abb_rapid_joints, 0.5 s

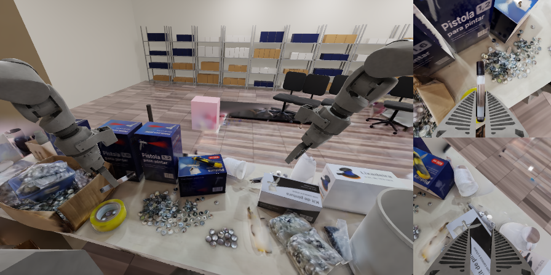R joints 36 -72 -122 -102 86 -64 13, 304 -326 228, 29 18 -94, 54 -84 1, 44. L joints -59 71 159 -107 -71 51 -28, 224 366 174, 17 -17 -97, -68 -73 1, 17. Base. Camera -229 25 635, 86 -1 -51, 0 -100 1
T_ROB_R: MoveAbsJ [36.1,-71.6,-122.2,-102.1,86.2,-64.4,12.6], vmax, fine, tool0;
T_ROB_R: g_MoveTo 44.2;
T_ROB_L: MoveAbsJ [-59.0,71.0,159.2,-107.4,-71.3,51.1,-28.4], vmax, fine, tool0;
T_ROB_L: g_MoveTo 16.8;
Set_base [0.0,0.0,0.0];

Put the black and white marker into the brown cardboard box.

T_ROB_R: g_MoveTo 44.6;
T_ROB_L: MoveAbsJ [-63.5,75.2,163.5,-101.7,-57.5,47.3,-41.0], vmax, fine, tool0;
T_ROB_L: g_MoveTo 11.5;
Set_base [0.0,0.2,0.0];
